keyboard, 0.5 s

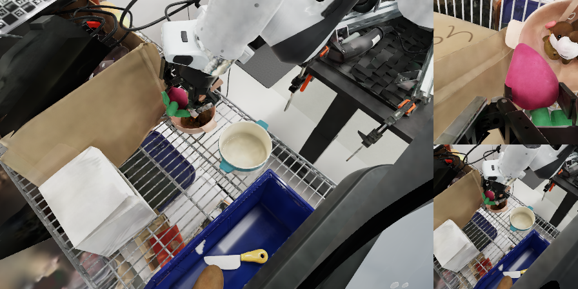R -91 501 370, -45 89 8, 73 42 -53, 53. Camera 611, 0 89 45, 100 0 0

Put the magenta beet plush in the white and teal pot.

> d2 r1 s1 x40
